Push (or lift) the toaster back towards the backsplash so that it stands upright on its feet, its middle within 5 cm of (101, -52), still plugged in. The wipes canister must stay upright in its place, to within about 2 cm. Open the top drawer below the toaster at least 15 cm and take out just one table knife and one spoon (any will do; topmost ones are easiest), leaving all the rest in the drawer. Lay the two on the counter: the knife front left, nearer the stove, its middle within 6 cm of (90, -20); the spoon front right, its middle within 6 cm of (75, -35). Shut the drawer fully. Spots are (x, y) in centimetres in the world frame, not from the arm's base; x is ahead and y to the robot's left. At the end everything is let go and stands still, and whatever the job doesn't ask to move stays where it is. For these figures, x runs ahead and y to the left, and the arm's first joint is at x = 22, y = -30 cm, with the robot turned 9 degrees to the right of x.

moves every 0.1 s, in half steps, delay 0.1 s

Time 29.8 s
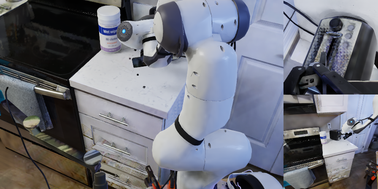C542 R523685531540562568409535521069e537582398

R419512371477474480476
R417510362475472479487
R420508359474472477500
R424508361474472477500
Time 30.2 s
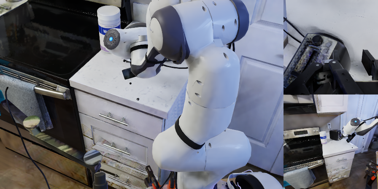C542 R509689514537567564410544506040e534579389

R424508364475472479500
R421508367475472479500
R420508369475470479500
R419510371475470479500
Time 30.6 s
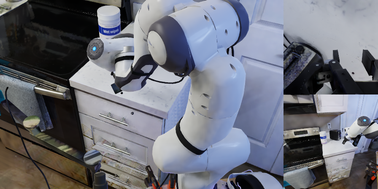C542 R497693493536572559415552488040e532578379

R421520374478464479500
R422532378478460479500
R438564396485450478500
R452588410491442479500
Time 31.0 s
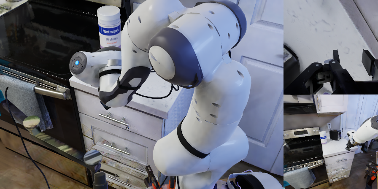C542 R485698474534575557425558468040e531577372

R475618443499436483500
R487642467503432488500
R499660488505432493500
R504670502503434498500
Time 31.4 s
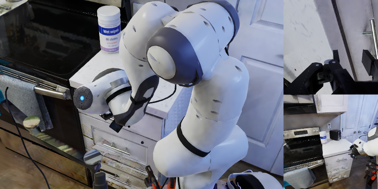C542 R484712464524569568446568450040e529578376

R503666508502438499500e472554678
R506660511502442499500e474566678
R499620508498462501500
R491580505497480502500
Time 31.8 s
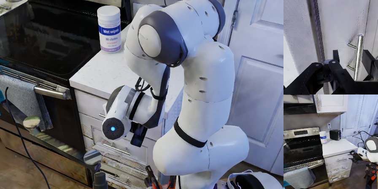C542 R488732465504565576466572439040e526582394

R482540506495492504500
R476514511498494504500
R478506515500496503500
R481506512
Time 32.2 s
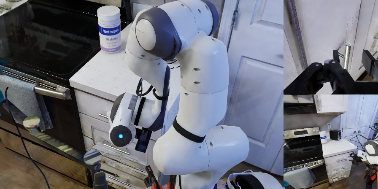C542 R488739464500566575469571437040e525586403

R485508507
R490510503
R494510499
R496508498
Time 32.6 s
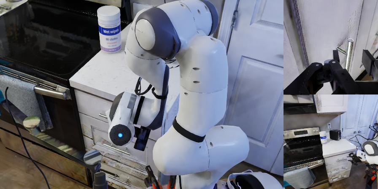C542 R486739466499566575470572437040e525587404

R498504497
hold
hold
hold
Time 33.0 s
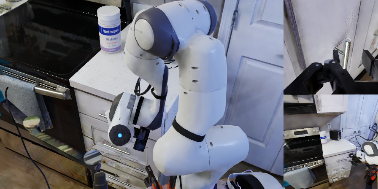C542 R486740466499567575470571436040e524587405

hold
R503496500
R503496500
R503496500
R500496500
R500496500
R501510514
R499526528
R498540542
R497556548
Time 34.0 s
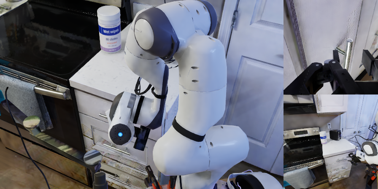C542 R486740467499566575470571436040e524587405

R496558544
R498554537
R499542524500500500460
R500530516500500500460
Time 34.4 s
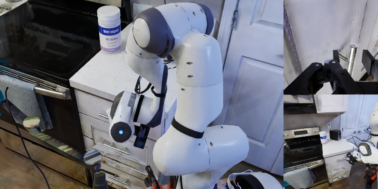C542 R485746473498567574470570436039e524592412

R500518510503500500463
R503512508503502500474
R502510503503502500484
R503508500503502500489
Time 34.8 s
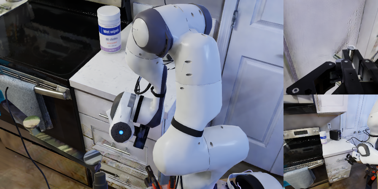C542 R485748473498568574470570435012e523594415

R497508490501502502489
R490508477500502503489
R480508455498500504490
R468508431495500507490
R451508396490498510490
R436508367487496513490
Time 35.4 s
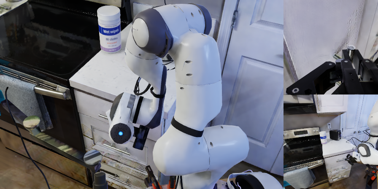C542 R484747472497567574469570435012e523593414

R423508337484494515490
R413510319481494515490
R408510308480492516490
R408510305480492516490
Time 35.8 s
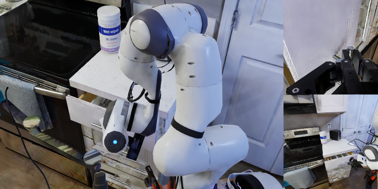C542 R476747456493571570465564432012e520591410

R410510314481492518490
R416510325480492516490
R426510344481494515490
R434510364483494514490
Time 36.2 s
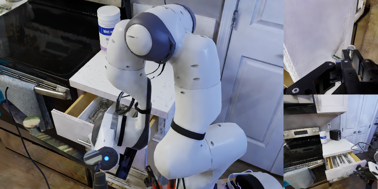C542 R465747433486575565463557426012e515590404

R446510390485496510490
R458510411486498508490
R470510439489500506490
R481510459491500502490
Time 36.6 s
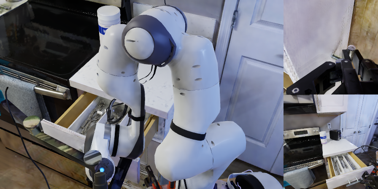C542 R458747419480577561462551423012e512589401

R486510473493500501490
R489510476493500501490
R489510476493500501490
R489510476493500501490
R489510476493500501490
R489510476493500501490
R489510476493500501490
R489510476493500501490
R489510476493500501490
R489510476493500501490
R489510476493500501490
R489510476493500501514
